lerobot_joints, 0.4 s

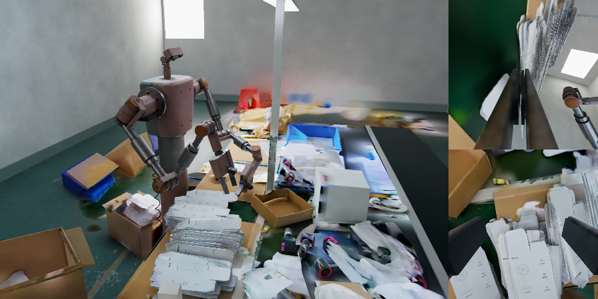R joints 135 -80 -86 -101 7 127 0, 505 -387 230, 34 -2 -94, -7 -100 -1, 78. L joints -116 -103 128 -53 -77 59 -12, 458 -123 61, -13 -93 -36, 11 -37 92, 1. Camera 944 -1676 907, -32 88 -34, 94 34 0
{"right_j1.pos": 135.4, "right_j2.pos": -80.4, "right_j3.pos": -86.0, "right_j4.pos": -100.7, "right_j5.pos": 7.1, "right_j6.pos": 126.8, "right_j7.pos": 0.3, "right_grip.pos": 100, "left_j1.pos": -116.4, "left_j2.pos": -103.4, "left_j3.pos": 127.9, "left_j4.pos": -53.1, "left_j5.pos": -77.0, "left_j6.pos": 58.7, "left_j7.pos": -12.4, "left_grip.pos": 2}

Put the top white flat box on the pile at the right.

{"right_j1.pos": 135.4, "right_j2.pos": -80.4, "right_j3.pos": -86.0, "right_j4.pos": -100.7, "right_j5.pos": 7.1, "right_j6.pos": 126.8, "right_j7.pos": 0.3, "right_grip.pos": 100, "left_j1.pos": -117.6, "left_j2.pos": -100.7, "left_j3.pos": 133.8, "left_j4.pos": -54.8, "left_j5.pos": -81.6, "left_j6.pos": 55.7, "left_j7.pos": -14.2, "left_grip.pos": 0}
